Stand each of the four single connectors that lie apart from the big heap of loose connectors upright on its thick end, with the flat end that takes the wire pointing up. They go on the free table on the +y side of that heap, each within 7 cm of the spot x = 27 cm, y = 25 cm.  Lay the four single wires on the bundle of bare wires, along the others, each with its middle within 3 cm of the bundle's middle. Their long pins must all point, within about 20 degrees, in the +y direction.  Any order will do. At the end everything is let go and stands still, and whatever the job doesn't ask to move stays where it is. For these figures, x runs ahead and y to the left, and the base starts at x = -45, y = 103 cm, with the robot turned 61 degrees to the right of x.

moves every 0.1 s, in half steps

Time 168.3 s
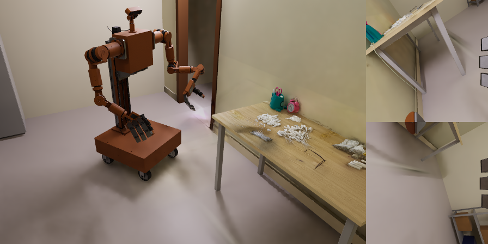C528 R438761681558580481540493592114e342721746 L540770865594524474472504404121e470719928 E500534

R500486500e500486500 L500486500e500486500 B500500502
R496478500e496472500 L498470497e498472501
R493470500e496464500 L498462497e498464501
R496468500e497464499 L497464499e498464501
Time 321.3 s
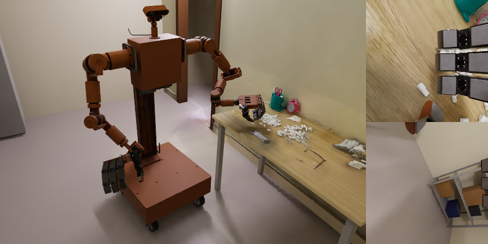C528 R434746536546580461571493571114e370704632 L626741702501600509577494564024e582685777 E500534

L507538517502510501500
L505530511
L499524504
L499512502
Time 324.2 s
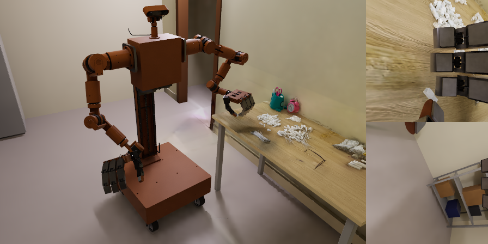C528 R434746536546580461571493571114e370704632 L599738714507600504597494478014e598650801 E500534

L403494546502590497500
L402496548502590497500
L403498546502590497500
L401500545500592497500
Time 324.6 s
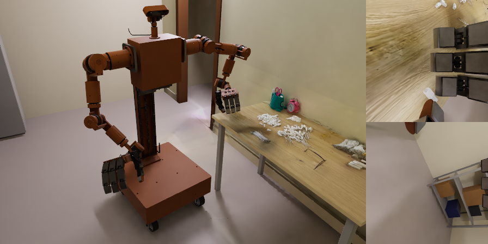C528 R434746536546580461570493571114e370704632 L577738725509600500563494422014e602639801 E500534

L405502543500592497500
L405504543500590497500
L417502536498578496500
L426502531497570498500
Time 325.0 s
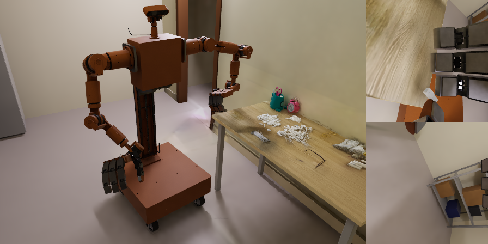C528 R435746536546580462570493571114e370704631 L558739735508600495508495400014e605639796 E500534

L457516511498546499500
L482530502497528498500e523528430
L492532497498512499500
L496526499
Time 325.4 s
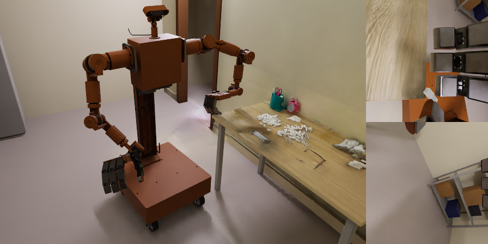C528 R434746536546580461571493571114e370704632 L554744735508599493490493401014e610643784 E500534

L499514502
Le504502488
Le504498491
hold
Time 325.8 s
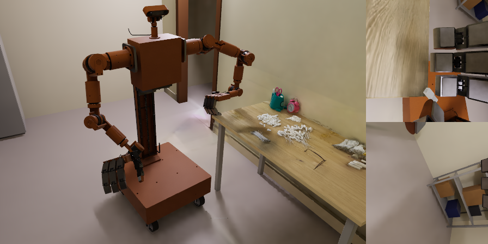C528 R434746536546580461571493571114e370704632 L553745736507600494490494401014e610645782 E500534

hold
hold
hold
hold
L501508498500498500500
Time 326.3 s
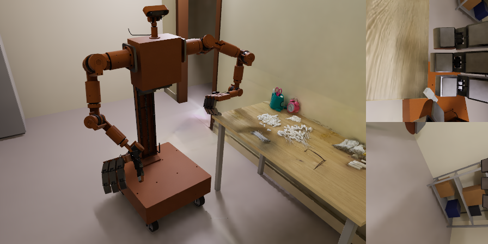C528 R434746536546580461571493571114e370704632 L554746735507599493490494401014e610645782 E500534

L502516497
L501516498
L500514500e505512469
L500508500e507506473
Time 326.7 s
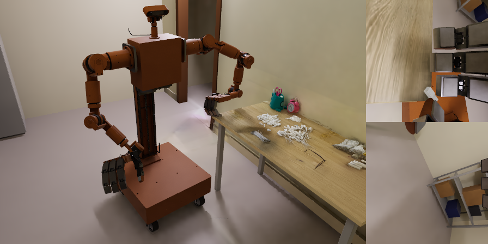C528 R434746536546580461570493571114e370704632 L554748735506600493491493401014e610648779 E500534

hold
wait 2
L500500503
L500500507
L499502504
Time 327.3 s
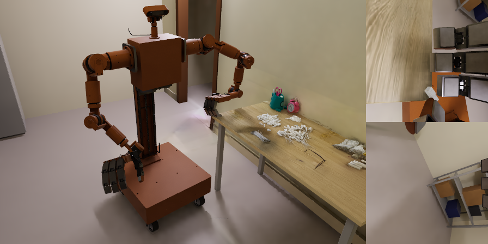C528 R434746536546580461570493571114e370704632 L554748735507599492491493401014e611648778 E500534

Le504500488
Le504500488
hold
hold
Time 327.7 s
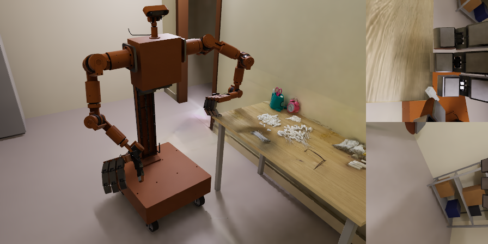C528 R434746536546580461570493571114e370704632 L554748736507599492491493401014e611648777 E500534

hold
L502500504
L501500508
L501500506
Le504500488
Le504500488
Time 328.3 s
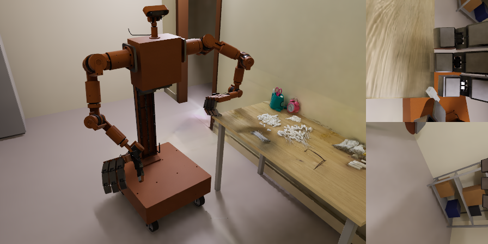C528 R434746536546580461570493571114e370704632 L554748737507600493491493401014e611648776 E500534

hold
hold
hold
hold
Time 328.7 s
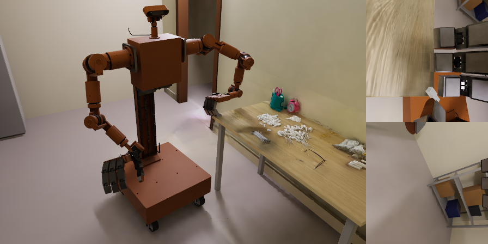C528 R434746536546580461570493571114e370704632 L554748737507600493491494401014e611648775 E500534

hold
L501500496
L503500492
L504500495
Le504500488
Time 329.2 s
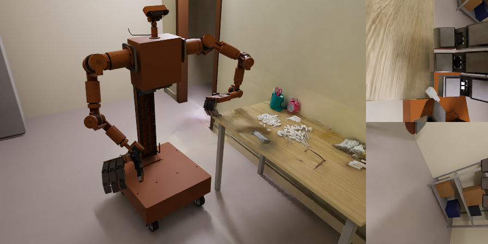C528 R434746536546580461570493571114e370704632 L554748736507600493491494401014e611648775 E500534

Le503500490
hold
hold
hold
L500500500500498500513
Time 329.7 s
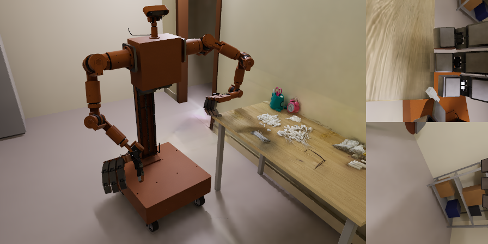C528 R434746536546580461570493571114e370704632 L554748736506600493491494401018e612648774 E500534

L500500500500498500513
hold
hold
hold
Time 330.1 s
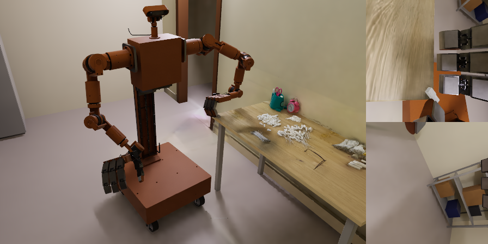C528 R434746536546580461570493571114e370704632 L554748736506600493491494401026e612647774 E500534

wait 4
L500488500
L500478503
L498478503497502490500
L495480504493504483500e516458494
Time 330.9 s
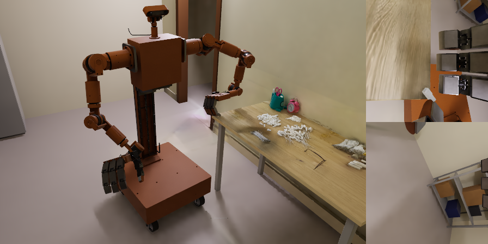C528 R434746536546580461570493571114e370704632 L554745737514598490490491401026e613640777 E500534

L487486508485508462500e516440502
L480492508481510444500
L474496509477512432500
L475500511473512424500
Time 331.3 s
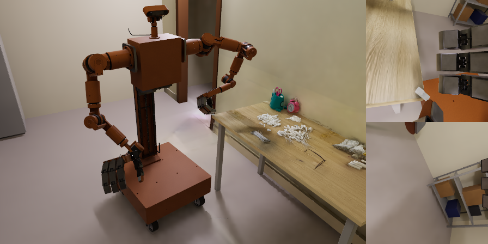C528 R434746536546580461571493571114e370704632 L550744737551581471476481405026e614631782 E500534

L473508513473508424500e487492542
L476518512474506427500e480532535
L476524520481504434500
L474524523483502441500
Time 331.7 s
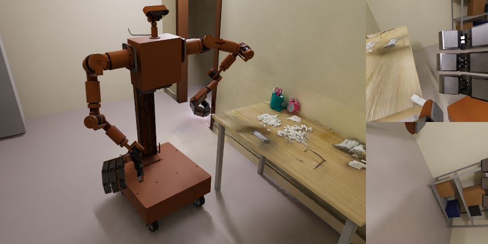C528 R434746536546580461570493571114e370704632 L547746736581539455462477411026e610635791 E500534

L488522521492500460500
L501520516498500476500e484530516
L514514505500498493500
L520508497
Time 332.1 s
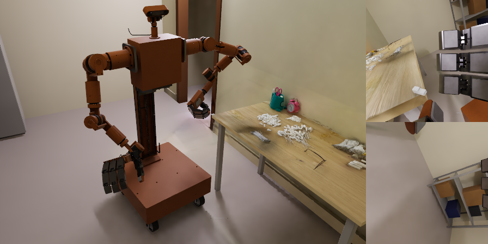C528 R435746536546580462570493571114e370704631 L548749739586526456459481411026e606640794 E500534

L512500494
L502498497
hold
hold
L512500494500496500500
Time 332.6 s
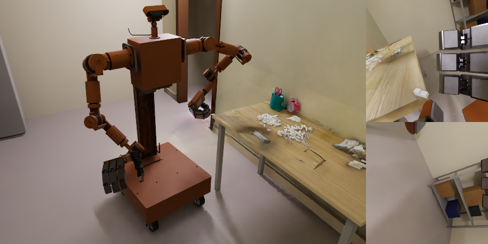C528 R435746536546580462570493571114e370704631 L549749738586526455459481411026e607640794 E500534

L523502489503490500500
L524502490503492500500
L523502492
L512502497
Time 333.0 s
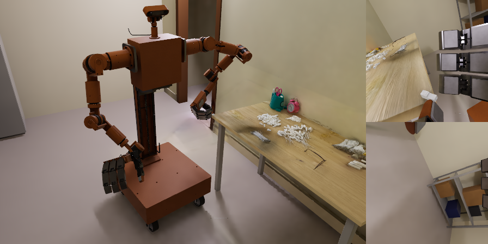C528 R435746536546580462570493571114e370704631 L553749736588526460464482409026e607639794 E500534

L502500497
hold
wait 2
L500498500500500500488
L500498500500500500488
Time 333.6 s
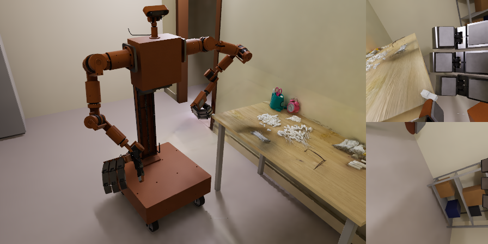C528 R435746536546580462570493571114e370704631 L553749736588526460463482409014e607639794 E500534

hold
hold
hold
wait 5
L500486500
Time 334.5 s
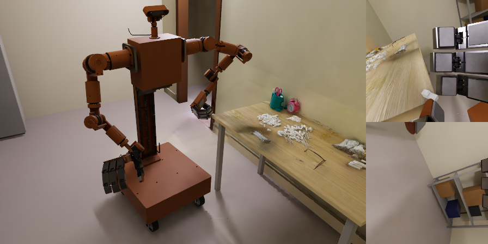C528 R435746536546580462570493571114e370704631 L554749736588526460463482409013e607638794 E500534

L500470500
L500468500
L503472500
L503486500
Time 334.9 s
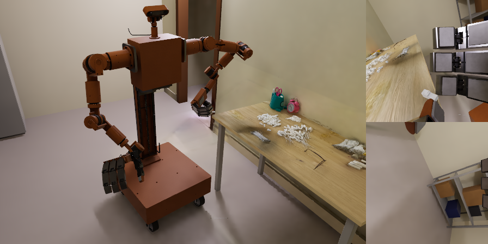C528 R435746536546580462570493571114e370704631 L554744736588526460463482409013e607633796 E500534

L500496500
hold
hold
L502488501
L503478502499498502500
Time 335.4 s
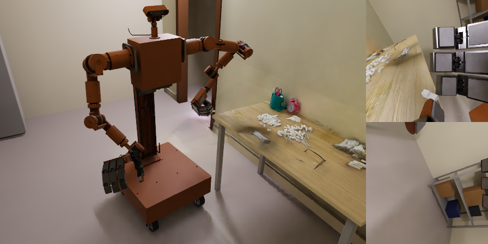C528 R435746536546580462570493571114e370704631 L554742737588526460463482409013e607631796 E500534

L526478509491486513500
L548480515482476524500
L577476523471464536500
L595472529464456546500
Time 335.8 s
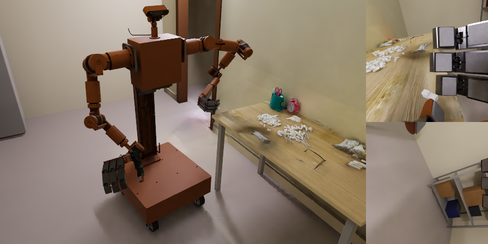C528 R435746536546580462570493571114e370704631 L567737740588541474490463408013e608632796 E500534

L603470532461450551500
L603472535461448553500
L606478537460448555500
L609480537461446554500
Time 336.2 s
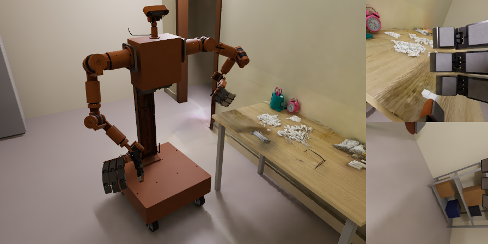C528 R435746536546580462570493571114e370704631 L589732748571569490542446427013e605644795 E500534

L606486537464448553500
L608490538461446554500
L610496540463444552500
L611500541463446552500
